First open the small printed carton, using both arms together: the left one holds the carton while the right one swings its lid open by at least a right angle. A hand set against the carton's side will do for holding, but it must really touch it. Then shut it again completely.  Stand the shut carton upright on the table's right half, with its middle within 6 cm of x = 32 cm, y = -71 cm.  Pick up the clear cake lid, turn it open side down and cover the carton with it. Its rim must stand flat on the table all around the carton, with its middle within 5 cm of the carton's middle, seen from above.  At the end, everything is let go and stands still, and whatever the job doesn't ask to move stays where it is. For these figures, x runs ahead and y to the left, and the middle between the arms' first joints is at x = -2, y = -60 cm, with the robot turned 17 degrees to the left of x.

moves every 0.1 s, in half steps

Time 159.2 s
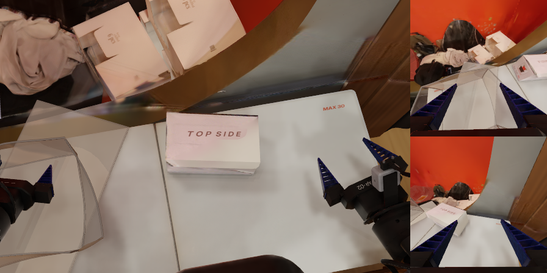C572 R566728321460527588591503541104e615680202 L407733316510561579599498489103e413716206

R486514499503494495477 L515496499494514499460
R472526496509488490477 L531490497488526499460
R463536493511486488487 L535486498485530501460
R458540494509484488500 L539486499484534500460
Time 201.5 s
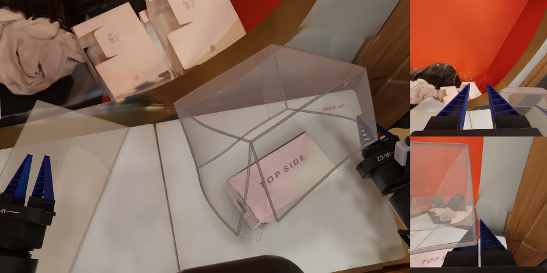C572 R574718335460511591591501540005e619681211 L427694309515489598586453481041e409698174

R516496491508500492495
R516496491508500494495
R514500493506502493495
R512498494503502495495
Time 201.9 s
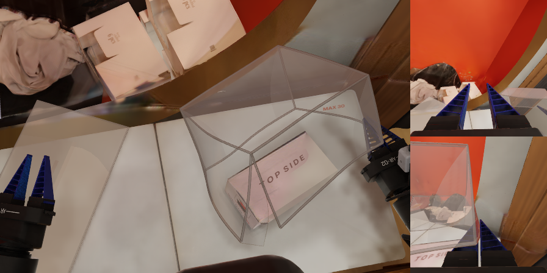C572 R577718334461509592592495540005e618681209 L427694309515489598586453481041e409698174

R512496494503500495495
R510496494505500495495
R512498494505500495495
R507500496
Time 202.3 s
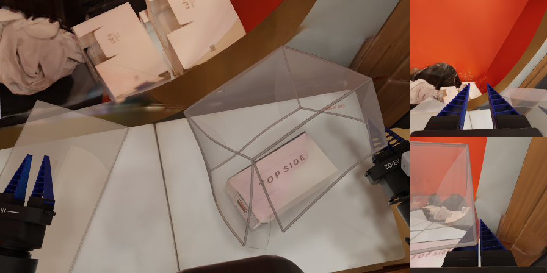C572 R579717333461507592591491540005e618680208 L427694309515489598586453481041e409698174

R504502499
hold
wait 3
R500528500
R502556500502500499495
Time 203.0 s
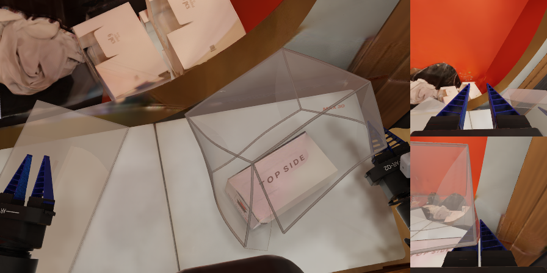C572 R579721333460506592591489540005e618682209 L427694309515489598586453481041e409698174

R504572501
R501574502
R501552502
R501552502
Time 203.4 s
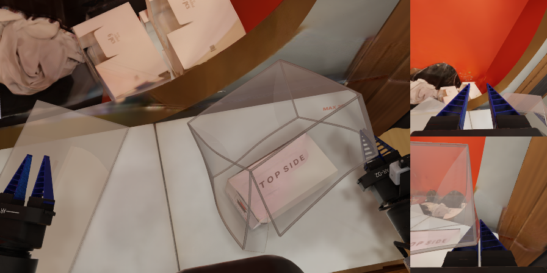C572 R580733333461506592591489540005e615689212 L427694309515489598586453481041e409698174

R500562502
R500554500
R500550502
R500550502
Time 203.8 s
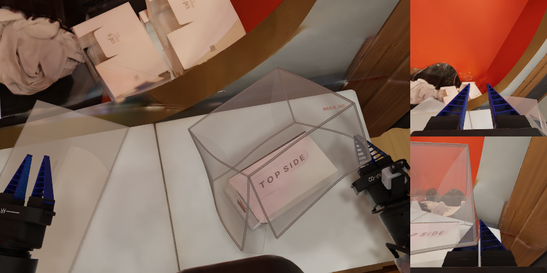C572 R580744333461506592591489540005e613694215 L427694309515489598586453481041e409698174

R500552500
R500528502
R500522502
R498522501
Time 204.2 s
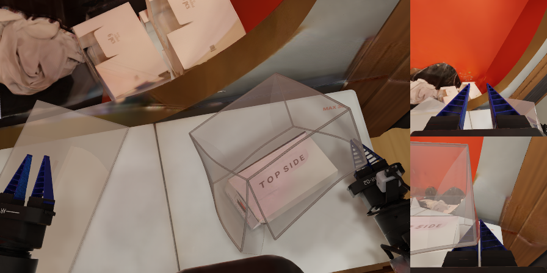C572 R580751333461506592591489540005e610698218 L427694309515489598586453481041e409698174

R498526500
R498516501
R500512502
R500510502
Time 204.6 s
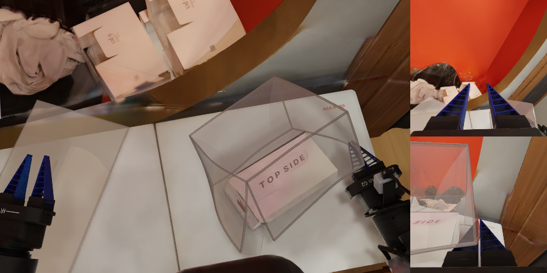C572 R580754333461506592591489540005e609700219 L427694309515489598586453481041e409698174

R498512501
R498512501
R498512501
R498514500
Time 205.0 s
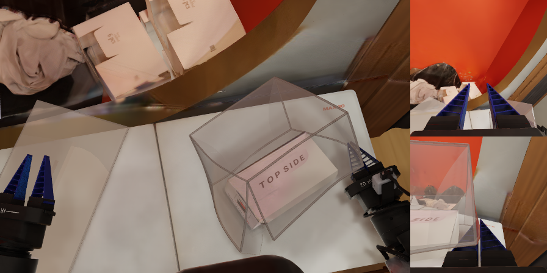C572 R580757333461506592591489540005e608701220 L427694309515489598586453481041e409698174

R498510500
R498504500
hold
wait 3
R498502500500502502514
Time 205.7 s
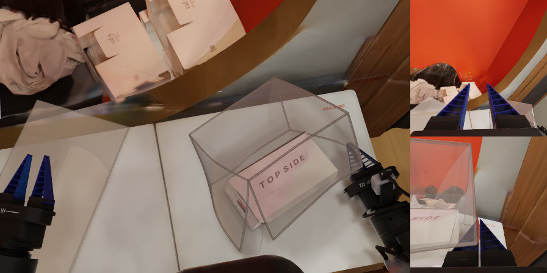C572 R580757333461506592591489540006e608702220 L427694309515489598586453481041e409698174

R500502500500502502510
R502500500500500500507
hold
hold
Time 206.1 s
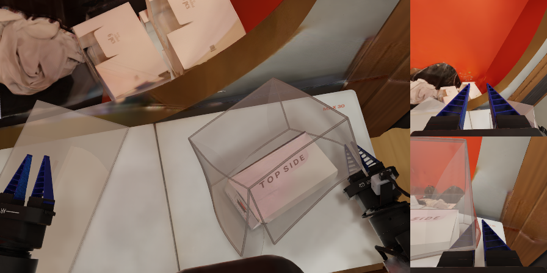C572 R580757333461506592591490539015e608702220 L427694309515489598586453481041e409698174

hold
R507516487495500497500
R514534475488500491500
R518544465482500488500
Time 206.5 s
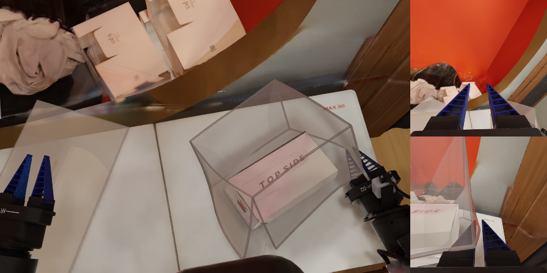C572 R582762330462513592591489540015e609701219 L427694309515489598586453481041e409698174

R518540465484500490500
R519544463484500488500
R519548461482500488500
R517548461482498488500
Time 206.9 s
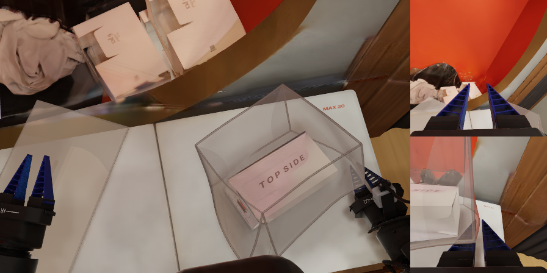C572 R586771323464526589590486541015e610698216 L427694309515489598586453481041e409698174

R519548461483498486500
R519548461481500485500
R518546459479500485500
R515540462481498485500
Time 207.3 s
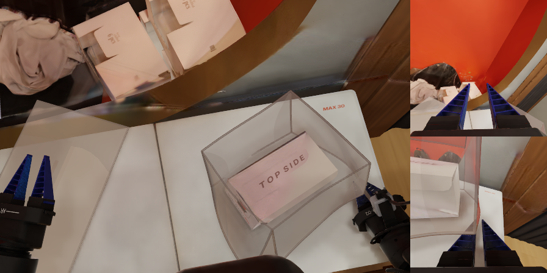C572 R590780315467542585589483543015e612695214 L427694309515489598586453481041e409698174

R514536464481498485500
R514528468484498488500
R511522472488498491500
R508518473492500492500
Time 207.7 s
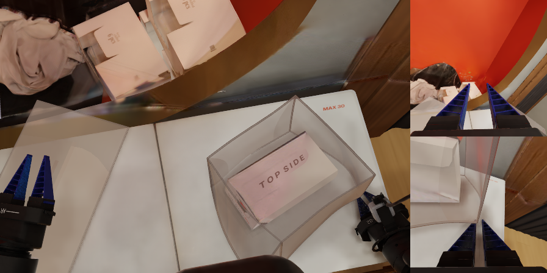C572 R592786309470553579587481545015e614692213 L427694309515489598586453481041e409698174

R508512473493500494500
R512496468
R515484462
R513452464
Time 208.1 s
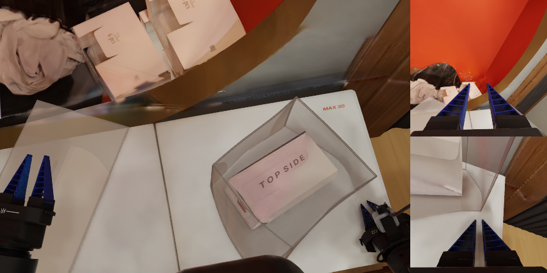C572 R595784303471556578587481546015e615687209 L427694309515489598586453481041e409698174

R511424470
R509404479
R506398483
R503402488
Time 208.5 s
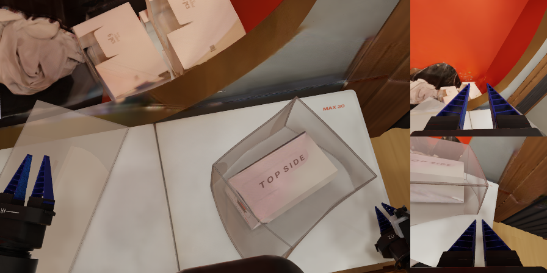C572 R596765299471555578587481546015e618672202 L427694309515489598586453481041e409698174

R503412488
R502450492
R499486496
hold
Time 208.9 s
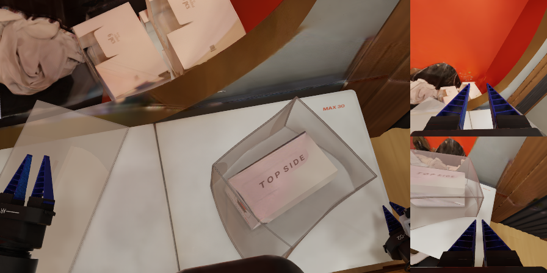C572 R597756297471555578587481546015e619663199 L427694309515489598586453481041e409698174

hold
hold
hold
hold
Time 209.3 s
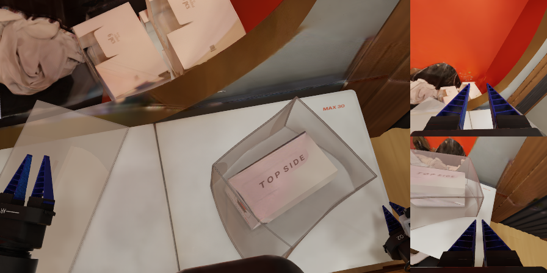C572 R597756297471555578587481546015e619663199 L427694309515489598586453481041e409698174

hold
hold
hold
hold
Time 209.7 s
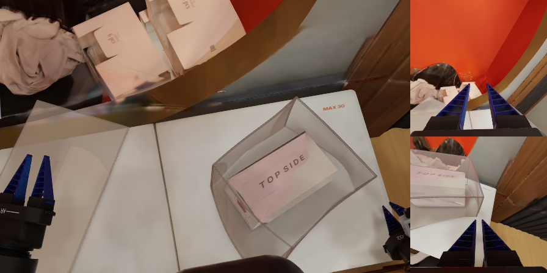C572 R597756297471556578587481546015e619663199 L427694309515489598586453481041e409698174

hold
hold
hold
hold
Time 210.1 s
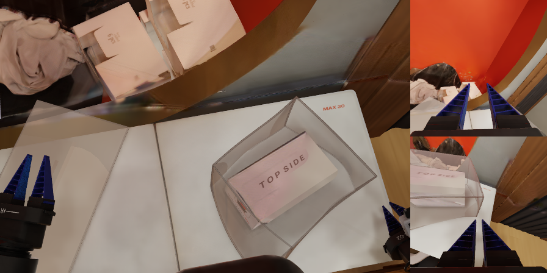C572 R597756297471556578587481546015e619663199 L427694309515489598586453481041e409698174

done
